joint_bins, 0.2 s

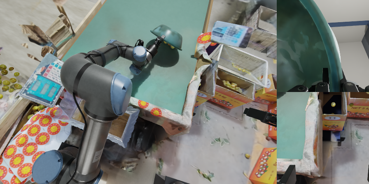R joints -73 -54 -111 -76 82 16, 377 -367 826, 49 1 -87, -3 -100 -2, 87. L joints -96 -136 -78 -139 -75 90, 873 14 578, 93 -35 13, -14 0 99, 12. Camera 146 36 1240, 40 3 -91, 28 -95 9

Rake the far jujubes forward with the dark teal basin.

128 128 128 128 128 128 255 129 134 123 122 129 129 0
